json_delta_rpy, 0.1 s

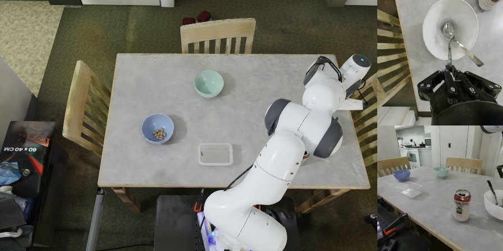R 563 -449 103, -2 2 -100, 0 100 2, 15. Camera -151 159 1333, 45 1 -89, 1 -100 -1

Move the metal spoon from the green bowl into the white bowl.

{"arm": {"rotation": {"roll": 0.2, "pitch": 0.1, "yaw": -0.1}, "grip": 0.35}}
